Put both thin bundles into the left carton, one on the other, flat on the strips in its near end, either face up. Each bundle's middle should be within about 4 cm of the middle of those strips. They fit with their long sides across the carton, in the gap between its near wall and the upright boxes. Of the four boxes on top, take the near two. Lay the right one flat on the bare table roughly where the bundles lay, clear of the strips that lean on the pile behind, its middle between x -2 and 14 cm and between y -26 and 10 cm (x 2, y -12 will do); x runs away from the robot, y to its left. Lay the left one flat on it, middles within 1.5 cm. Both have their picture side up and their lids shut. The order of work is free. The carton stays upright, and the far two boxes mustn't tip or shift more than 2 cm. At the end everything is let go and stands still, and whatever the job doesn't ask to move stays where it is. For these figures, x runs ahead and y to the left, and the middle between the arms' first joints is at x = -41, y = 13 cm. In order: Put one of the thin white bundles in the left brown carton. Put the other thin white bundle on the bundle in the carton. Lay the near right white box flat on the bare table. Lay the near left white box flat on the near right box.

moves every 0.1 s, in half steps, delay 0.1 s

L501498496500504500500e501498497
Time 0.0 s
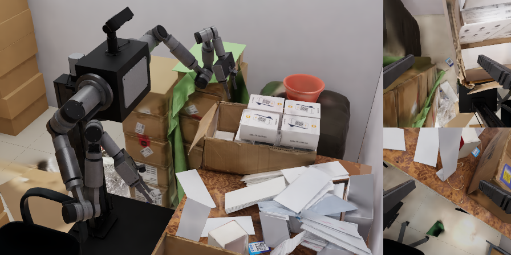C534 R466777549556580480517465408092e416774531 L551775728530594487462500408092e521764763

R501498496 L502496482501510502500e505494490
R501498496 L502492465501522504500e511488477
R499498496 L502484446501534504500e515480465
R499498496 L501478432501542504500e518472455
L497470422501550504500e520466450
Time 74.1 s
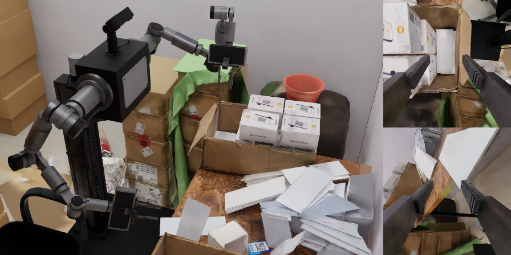C534 R469823574595529512478590462040e344778608 L538745688493596474403500526047e534729740

R493516498519506487500
R497514499522508484500
R501518497529510481500
R501512497517506489500
R508504497515506488500
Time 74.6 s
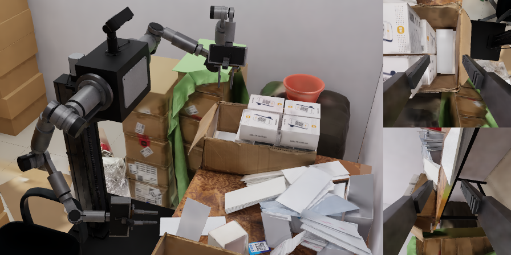C534 R468829574599513509489598483040e351781611 L538745688493596474403500526047e534729740

R512508498524508483500
R511504500519506487500
R510500498507502495500
R514500497504500499500
R514500497503502497500
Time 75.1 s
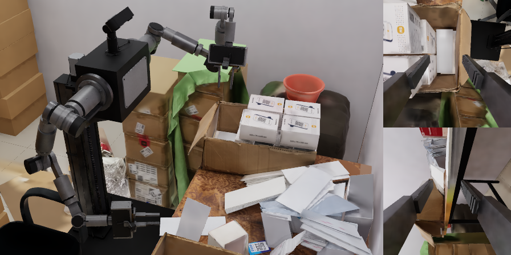C534 R470830573600503506497600496040e357785611 L538745688493596474403500526047e534729740

R512500498
R511502500502500499500
R510500498504500499500
R508500499
R508500499
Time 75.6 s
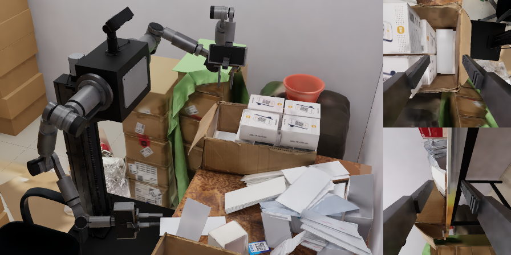C534 R473830573600501505499600498040e360786611 L538745688493596474403500526047e534729740

R508500497501502497500
R506500498
R506500500
R506500500
R506502500502500499500
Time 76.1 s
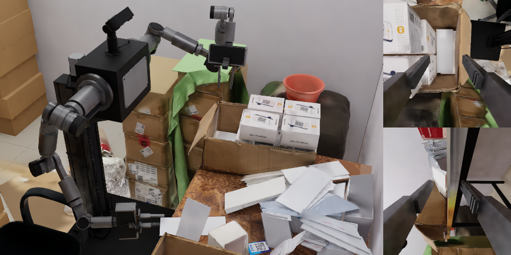C534 R475830572600500505500600500040e361787611 L538745688493596474403500526047e534729740

R504500499
R504500499
R504500501502500499500
R506500500
R506500498
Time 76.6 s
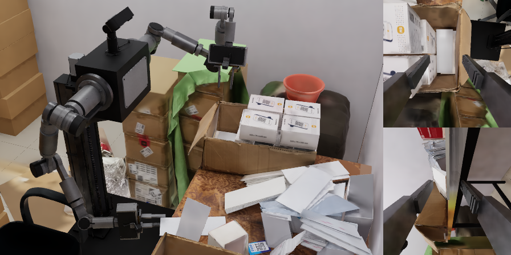C534 R476830572600499505501600501040e362787610 L538745688493596474403500526047e534729740

R504500499502502499500
R504500501
R504500501
R504500499
hold
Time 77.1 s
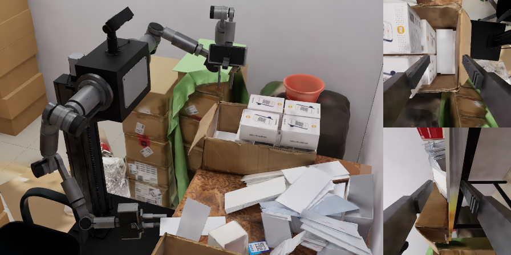C534 R477830572600499504501600502040e363788611 L538745688493596474403500526047e534729740

hold
hold
hold
R500500500499500498460
R500500500499500498460
R500500500500500500471
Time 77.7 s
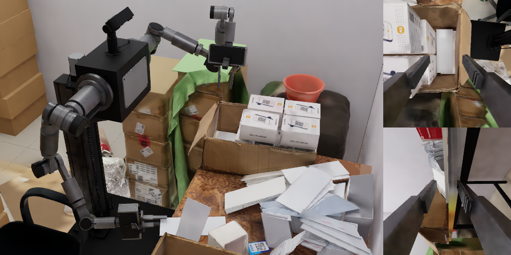C534 R477830572600499504501600502023e364788611 L538745688493596474403500526047e534729740

R500500500500500500484
hold
hold
hold
R503466533510498486498
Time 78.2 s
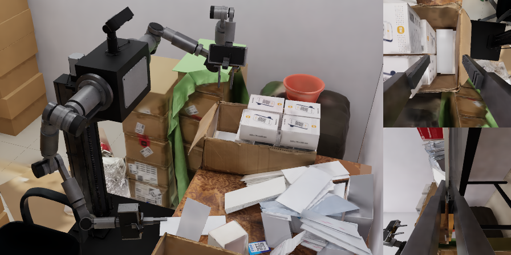C534 R477830572600498504502600501003e364788611 L538745688493596474403500526047e534729740

R508432567518498472498
R508426580516486473498
R509430582513474478498
R509440578509468484498
R507446572506466487498
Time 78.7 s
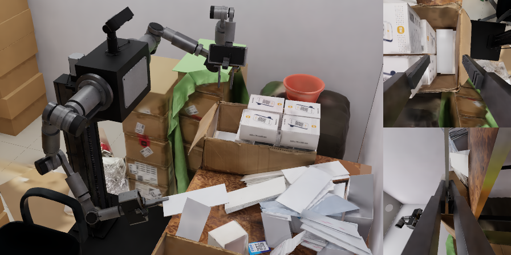C534 R479815590596478515519597517003e366787615 L538745688493596474403500526047e534729740

R506448570504464488498
R506450570504464488498
R508450567505464490498
R506448568505464490498
R511446572503464490498
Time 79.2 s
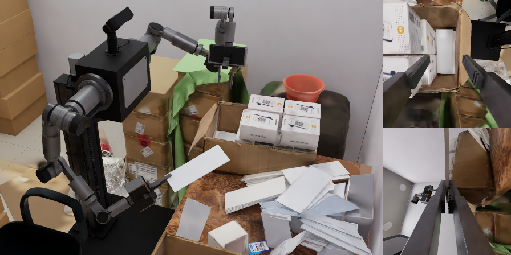C534 R481800609583467544521593530003e368790608 L538745688493596474403500526047e534729740

R518442579503462490498
R531440580499466498498
R544438580494470502498
R554442578492472507498e546516479
R562442576489476510498e554516474
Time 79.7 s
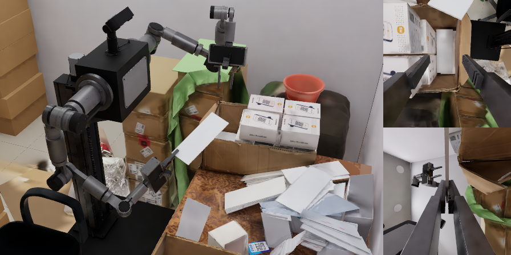C534 R489784631564465569512593536003e378794603 L538745688493596474403500526047e534729740

R559444568490478514498
R559446564492478520498
R549458548499480526498
R542464534504482528498
R537472525505486532498
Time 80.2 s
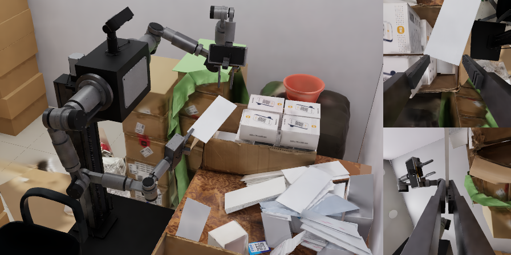C534 R504771647553480582485593532003e395797597 L538745688493596474403500526047e534729740

R533474520507488531498
R530480517510488533498
R529480515510488533498
R526482512510488533498
R523482511510488533498
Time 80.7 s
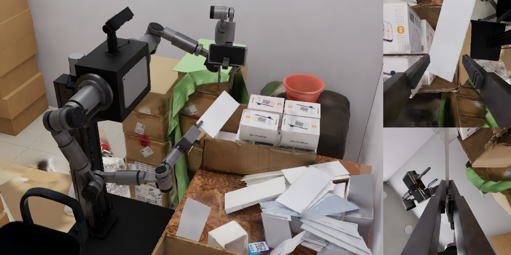C534 R513765651548488587453580537003e409796593 L538745688493596474403500526047e534729740

R523482511510490533498
R523482511510490533498
R523484511510490533498
R524482508510490533498
R522482509510490533498
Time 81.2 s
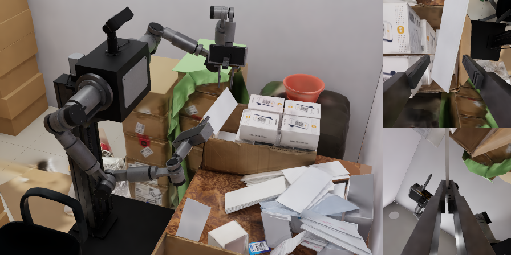C534 R519761654542494591426556538003e422792591 L538745688493596474403500526047e534729740

R523482511510490533498e548476504
R525484510512490534498e547474506
R525482510512488534498
R522484509510488533498
R522484509510490533498
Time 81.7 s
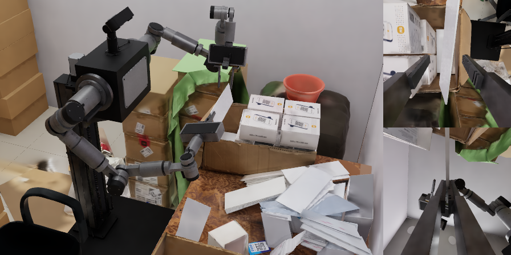C534 R525757657533497594409524533003e434786590 L538745688493596474403500526047e534729740

R523482511510490535498
R523482511512490534498
R513490506506494517498
R503496501
hold
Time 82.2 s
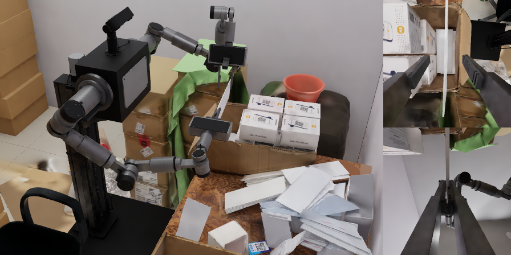C534 R530754659527497596404497527003e443779590 L538745688493596474403500526047e534730740

hold
hold
L499512498500500500484
L498522494500500500484
L497526492500500500492
L497528492
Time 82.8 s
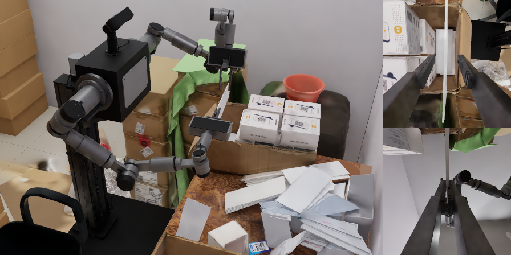C534 R530754659527497596404497527003e443779590 L537748687493596474403500526034e533732741

L497528492
L497526492
L499514496500500500467
L500502500500500500467
L500500500500500500478
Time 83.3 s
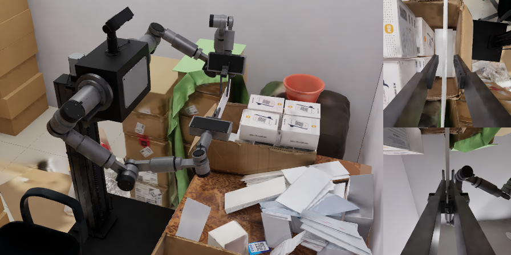C534 R530754659527497596404497527003e443779590 L537754685493596474403500525016e533736741

L500500500500500500491
hold
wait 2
R500500500501500502518
R500500500501500502518
R500500500499500498511
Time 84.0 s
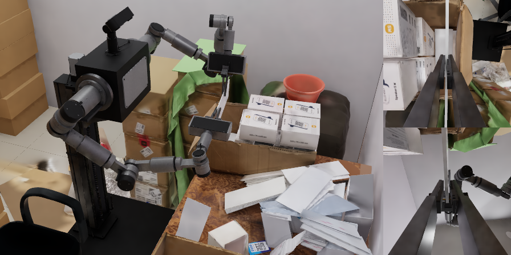C534 R530754659527497596404497527015e443779590 L537754685493596474403500525003e533736741

hold
hold
hold
R497494491500500500524 L500512500
R495488481500500500524 L498524501
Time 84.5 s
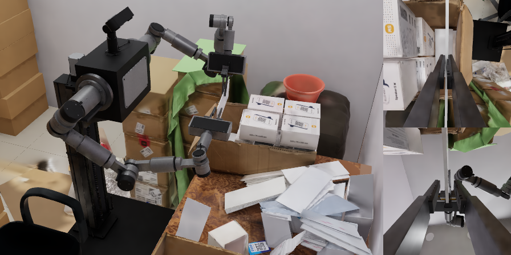C534 R530753659527497596404497527025e444779589 L537754685493596474403500525003e532737741

R494486479500500500514 L498528501
R494486477 L498528501
R494486477 L498528501501498502497
R494486477 L499530503
R494486477 L499528503
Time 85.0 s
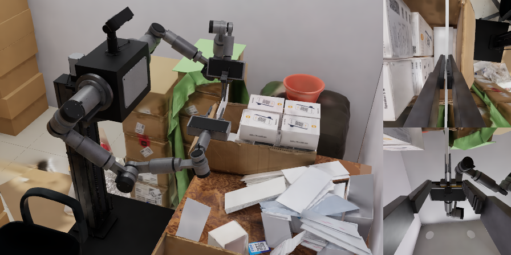C534 R528750654527497596404498527044e444779587 L536761686493596474403499525003e531742743

R494486477 L498528501
R497492486 L498516501
R503506490491504499494 L498516501
R508518487482508498494 L498524501499498503497
R509520484480508497491 L498528501
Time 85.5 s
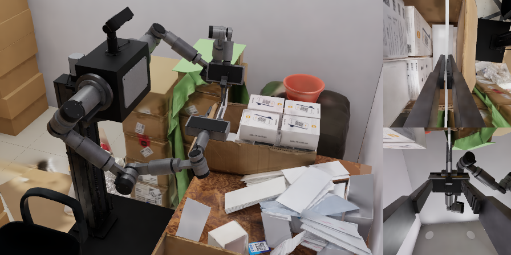C534 R528748649528500596404499528041e444779583 L536767686492596474403499524003e530747745

R509518484482508498492 L498528501
R509520484480510499490 L498528501
R509520484480510497492 L496528501
R509520484480510497490 L498528501501498502497
R510520486480510499492 L498528501
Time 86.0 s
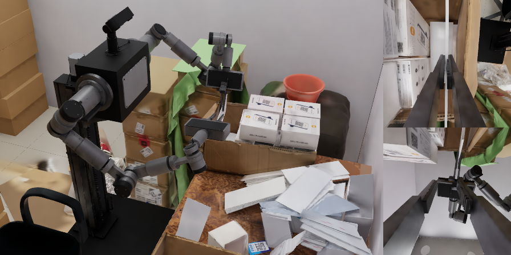C534 R530753645537517591407508536027e444779579 L535774686492596473403498523003e528753747

R510520486480508497490 L496528501
R510520486480508497492 L496528501
R513520489482510498491 L496526501501500502497
R514520491480510499494 L496528501501500504497
R512520491480508497495 L498528501
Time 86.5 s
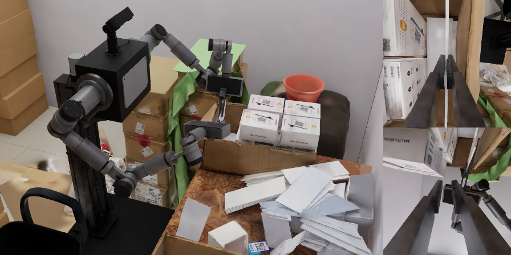C534 R533759641545532583411517542013e444778575 L535782686491596474403497523003e525758749

R512520493480508497500 L496528501501500502497
R516522496480510499500 L496528501501498504497
R517520500482510496500 L496528501
R518520504482508496500 L496526501
R517520506482508498500 L496526501501500502497
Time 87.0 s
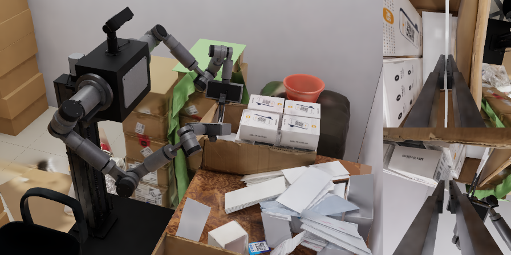C534 R537765640553546571415527545007e446777574 L534789686489596475403494522003e523762751

R510512505489506498500 L498516501
R510512505489504498494 L498514501501500502497
R515516507487506498494 L498518501
R514514510489506500500e509496524 L498518501499500503497
R513514508489504500500e507496525 L496516501
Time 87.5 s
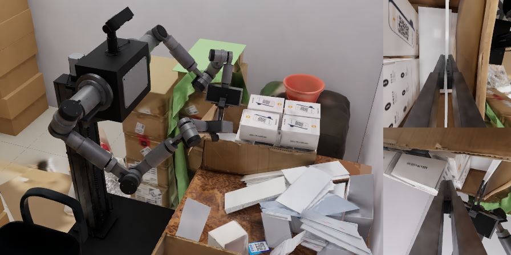C534 R541769642558554562418535546000e448776576 L533794687487596475403493522003e521765753

R512512509489504500500 L496514501501500502497
R512512509489504500500 L498514501
R509510507491504499500 L500512500
R506506504495504498500 L500508500
R506504504495502498500 L498506501501500502497
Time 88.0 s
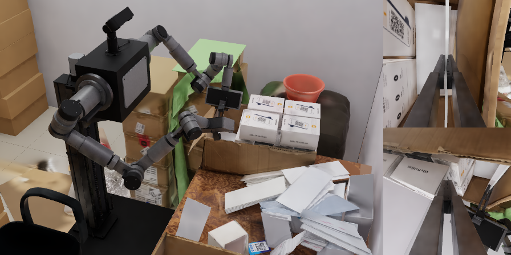C534 R544772643560558554420540546000e450774580 L533797687486596475403492522003e520767754

R508508505494502500500 L498508501
R508508505494502500500 L498508501
R506506504496502499500e499502522 L497508499
R506506504496504499500e497502522 L499508498
R504504505 L500506500501500502497
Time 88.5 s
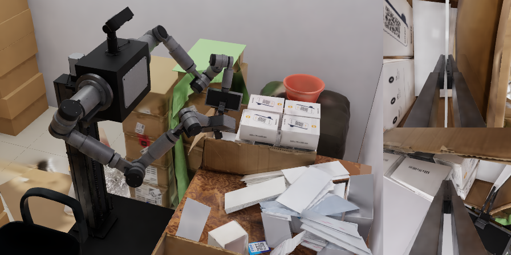C534 R546773645562560550422543545000e450774583 L532799687485596475403491522003e519767754

R503504503496502499500 L498506501
R505504502 L498504501
R503502503
L500504500
Re497504514 L500506500
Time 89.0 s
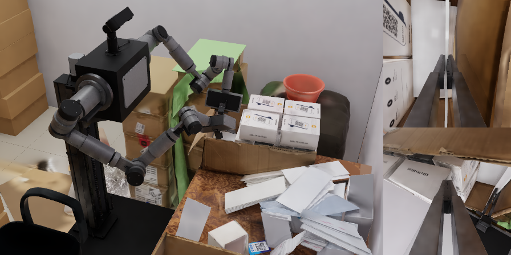C534 R546775645563561548422544545000e451773585 L532801687484596475403490522003e519768754

Re495504515 L500506500
L500504500
L500504500
L500504500
L500504500
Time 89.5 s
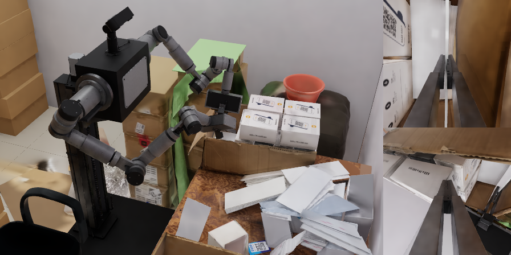C534 R547774646563561548423544546000e450774586 L532802687484596475403490522003e519768755

L500506500
L500506500
L500504500
Re496504512 L500504500
Re495504515 L500504500
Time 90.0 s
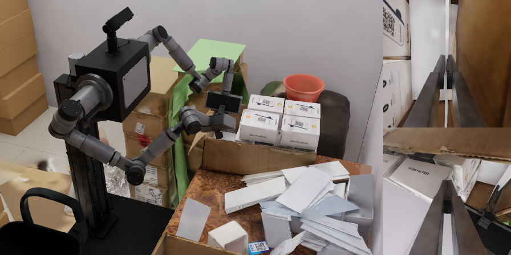C534 R547774646563561548423544546000e450774586 L532803687484596475403490522003e518769755

hold
hold
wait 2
L508500499499502498514
L516498498498500494512
L520498497498500490523
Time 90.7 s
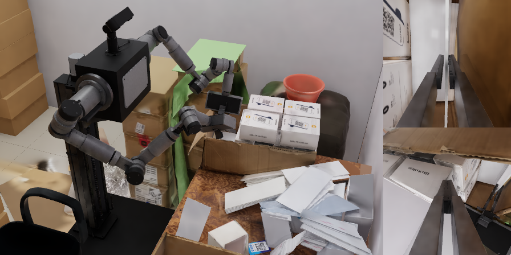C534 R547774646563561548423544546000e450774588 L533804687485596475403491522011e518769755

L520498497498500490516
L520496497497500491525
L520496497497500491517
L513450500501500496508
L503402501
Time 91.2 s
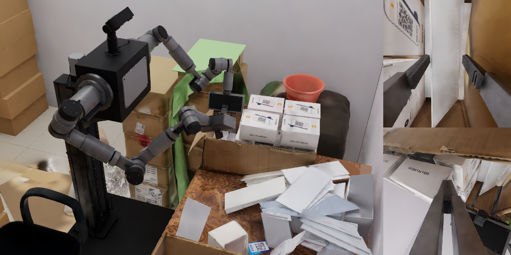C534 R547774646563561548423544546000e450774588 L538801686493596473403499522047e519767756

L501384497
L499384498
L510392488492502490500
L522396477485504482500
L523400477484502480500
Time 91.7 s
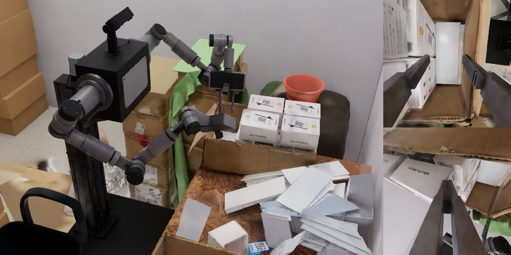C534 R547774646563561548423544546000e450774588 L540772684498595470403505523047e528752748

L522402477484502480500
L512444487491502488500
L503484497
hold
hold
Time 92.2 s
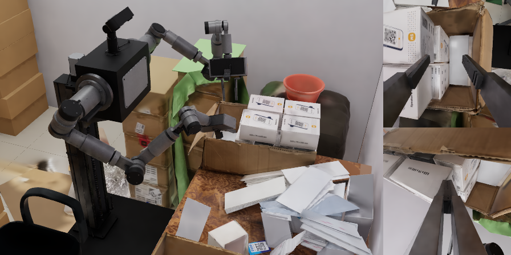C534 R547774646563561548423544546000e450774588 L544757681508592462404518523047e531743745

L504500494e500500500
L516496479496502501500e501496496
L531490463490502502500e501492491
L547486449487500500500e502488487
L565484438487500498500e502480482
L580484433486502497500e503476478
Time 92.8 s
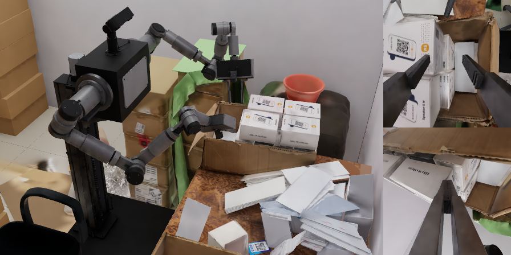C534 R547774646563561548423544546000e450774588 L552755672506590456405518524047e532741743

L591488435485500495500e503474478
L600496442487498492500e503474478
L607500448490500489500e502472476
L606506457493500486500e499470475
L602510469495498485500e500472477
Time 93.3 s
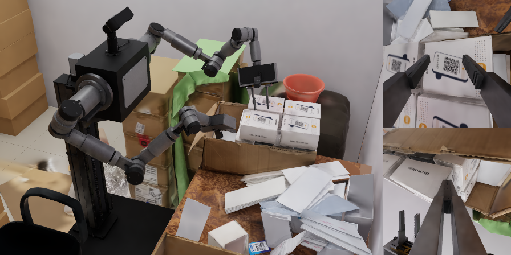C534 R547774646563561548423544546000e450774588 L578754656512583446407528522047e532734737

L591516482498498484500e499474481
L581518490501500485500e498476484
L564516494502500487500e498480484
L545512496501500491500e498486488
L525506499501502496500e500490494
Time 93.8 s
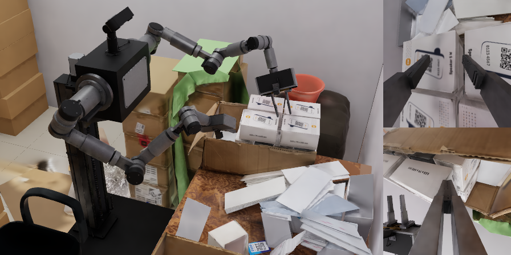C534 R547774646563561548423544546000e450774588 L599759653523581445411540522047e532728733

L509504501e499498498
hold
hold
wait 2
L500512500
L500522500
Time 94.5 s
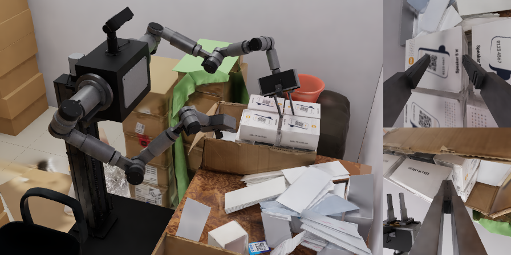C534 R547774646563561548423544546000e450774588 L602760652524580445412542522047e532728732

L498524501
L500524500
L500524500
L489514504
L477504506
